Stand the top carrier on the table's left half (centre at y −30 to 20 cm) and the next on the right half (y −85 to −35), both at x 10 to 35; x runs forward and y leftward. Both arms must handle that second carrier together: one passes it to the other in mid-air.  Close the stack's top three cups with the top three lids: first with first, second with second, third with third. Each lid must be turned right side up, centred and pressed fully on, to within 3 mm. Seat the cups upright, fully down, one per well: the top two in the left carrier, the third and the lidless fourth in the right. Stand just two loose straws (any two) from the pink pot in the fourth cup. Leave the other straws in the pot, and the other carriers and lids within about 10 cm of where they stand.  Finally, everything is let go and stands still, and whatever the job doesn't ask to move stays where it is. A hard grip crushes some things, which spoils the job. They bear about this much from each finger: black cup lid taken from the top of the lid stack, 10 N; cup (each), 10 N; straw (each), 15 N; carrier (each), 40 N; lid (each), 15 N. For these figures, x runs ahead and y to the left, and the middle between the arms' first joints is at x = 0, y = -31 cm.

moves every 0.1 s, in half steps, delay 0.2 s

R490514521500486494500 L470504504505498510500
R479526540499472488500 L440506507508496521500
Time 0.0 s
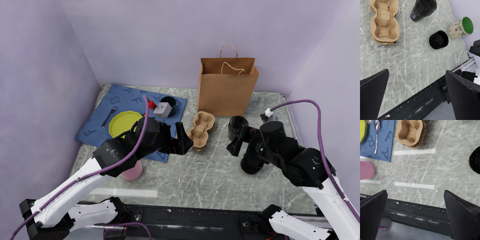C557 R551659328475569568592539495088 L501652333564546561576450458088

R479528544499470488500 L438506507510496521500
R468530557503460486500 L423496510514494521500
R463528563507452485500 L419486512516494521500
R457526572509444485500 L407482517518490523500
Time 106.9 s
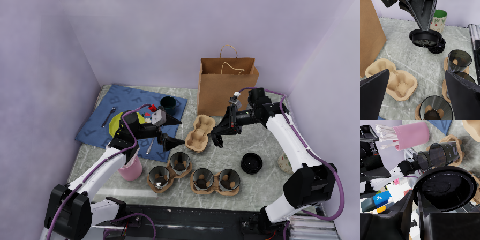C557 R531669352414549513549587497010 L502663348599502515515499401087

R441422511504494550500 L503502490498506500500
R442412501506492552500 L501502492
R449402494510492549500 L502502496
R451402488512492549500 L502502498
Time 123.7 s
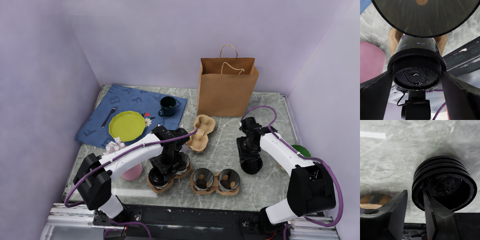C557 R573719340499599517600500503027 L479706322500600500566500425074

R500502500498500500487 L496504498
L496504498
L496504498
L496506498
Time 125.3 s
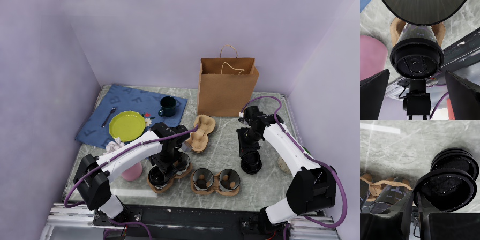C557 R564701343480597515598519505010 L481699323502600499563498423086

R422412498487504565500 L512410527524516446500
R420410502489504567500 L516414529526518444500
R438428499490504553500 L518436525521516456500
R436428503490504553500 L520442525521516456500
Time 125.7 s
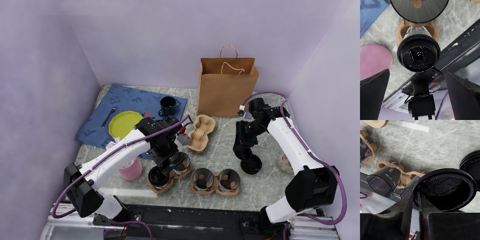C557 R556693344459591512591541503010 L481690325519598505559493420086

R434424507492504555500 L520444526522516454500
R446434506494504547500 L518452523519514460500
R439426511496504552500 L522444524523516456500
R433420519498504556500 L530440526526520450500
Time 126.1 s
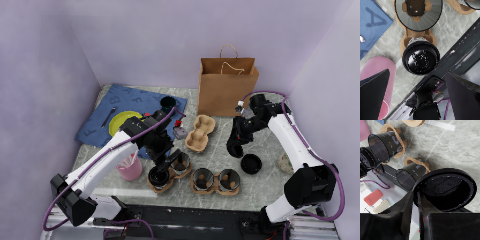C557 R548685345442581510581559500009 L481684328536593511554489417086

R443428521500502548500 L528448522521516458500
R436422527502502554500 L530442526524518454500
R430418530503500558500 L536436529528520450500
R440426523504500550500 L530446526525518456500
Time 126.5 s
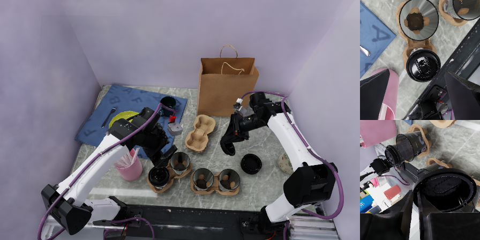C557 R541679347428569509569572496009 L482681331551585515549486414086

R431424521504498554500 L532440526528518452500
R427422522503498558500 L538434527530520447500
R439432517502496550500 L534440523528518454500
R437426509502494552500 L536434529532520451500
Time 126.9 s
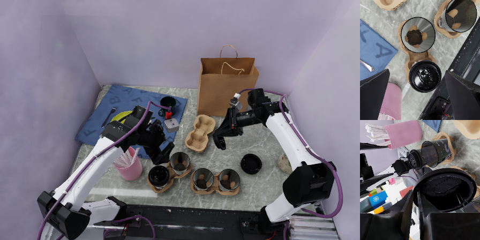C557 R533672351417554512554584496009 L485678334565574517543483411086

R434414507504494556500 L543430531534522447500
R426410500503494564500 L545428535537522441500
R423392494505492568500 L547424536539524437500
R427398486507490566500 L549416534543524434500
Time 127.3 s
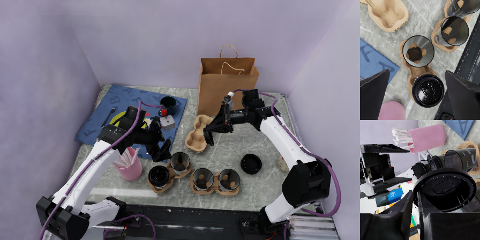C557 R522670355407534512533594490009 L488675339580557519535483408086

R432408479507488560500 L549410534543524434500
R452426474506488546500 L540414525538520447500
R472440474507488532500 L536410523540518447500
R491450485508490521500 L534410523540518449500
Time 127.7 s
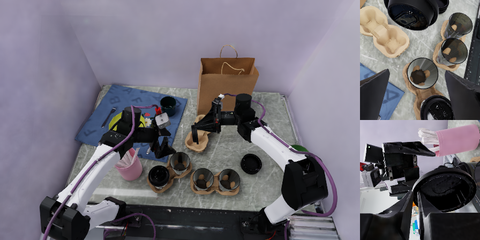C557 R511664354401512510510599486009 L494673343592534518524485404086

R501464492509494513500 L526422520535514455500
R503480492507494508500 L525428516529514464500
R503488492504494506500 L525436512526512472500
R505492490504494504500 L523448508520510478500
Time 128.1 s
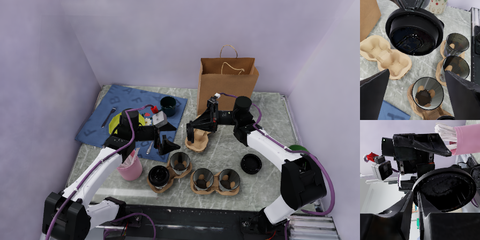C557 R509659354400504509503599488009 L498669346597517517518490402086

R503494492 L522460504517508483500
R504498494 L520464502515508485500
R502500498 L524466498513508485500
R502500500 L522468496513508487500
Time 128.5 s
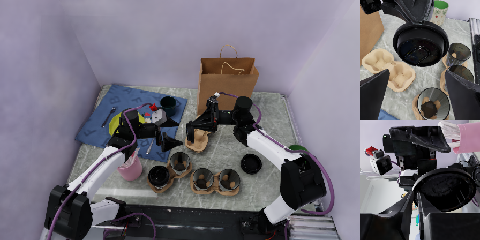C557 R509657353400502506501599490009 L501667349598508516516494401086

L516468495511508489500
L510466497511506491500
L506468496511504493500
L506470496509504493500
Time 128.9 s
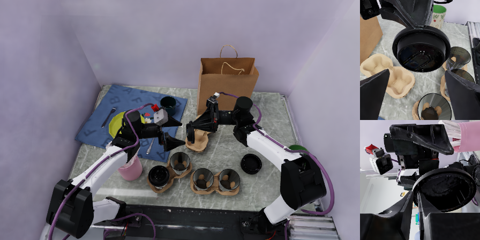C557 R509657352400502506501600490009 L503667349599505514514494401086

L504472494510504495500
L504472494510504495500
L504476494508504495500
L504476496508504495500
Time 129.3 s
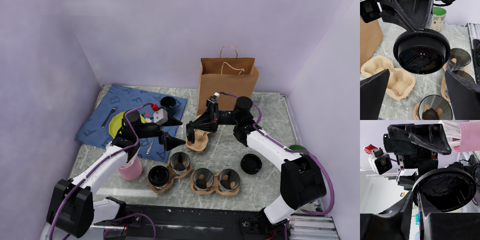C557 R509657352400502506501600490009 L503666349599503513514495401086

L502480498506502498500
L500482498
L500486500
L500486500
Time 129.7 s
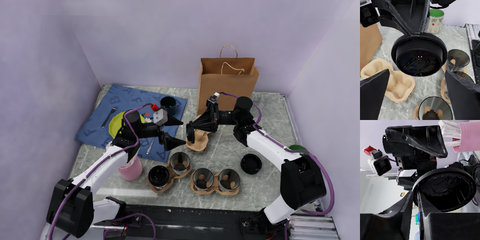C557 R509657352400502506501600490009 L503665348599502512512496401086

L500490500
L500496500
hold
L498504502
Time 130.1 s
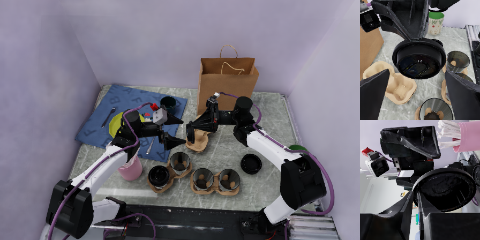C557 R509658352400502506501599490009 L503663348599501512512498401086

L500504502
hold
hold
hold
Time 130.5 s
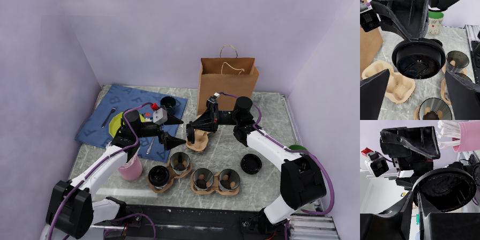C557 R509658352400502506502599490009 L503663348599501512512497401086

L508500503500500498500
L514500505498500498500
L521500506496502498500
L517500511
L515502511
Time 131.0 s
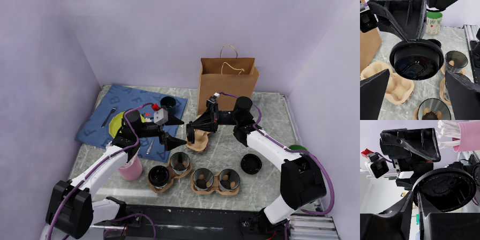C557 R509658352400502506502599490009 L504663347599502510510497401086

L515504509
L519502507498500498500
L517502509
L511502511
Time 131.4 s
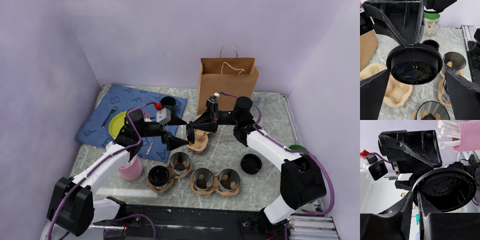C557 R509658352400502506502599490009 L507663347600502508508496400086

L507502511
L505500512
L503500512
L503500512
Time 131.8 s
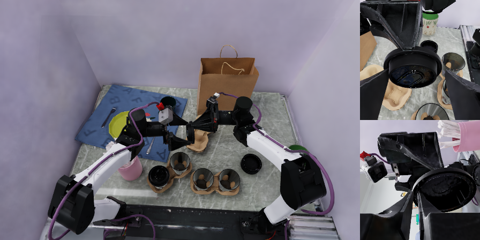C557 R509658352400502506502599490009 L508663347600502507507496400086

L503502512
L503502510
L501500508
hold
hold
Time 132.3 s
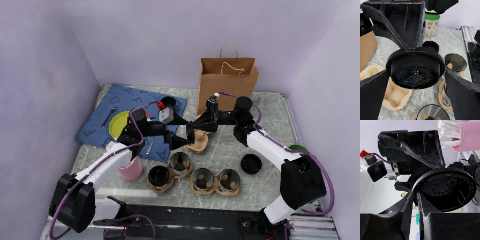C557 R509658352400502506502599490009 L509663348600501508508495400086

L500500500500500500482
L500502500500500500482
L500502500500500500487
hold
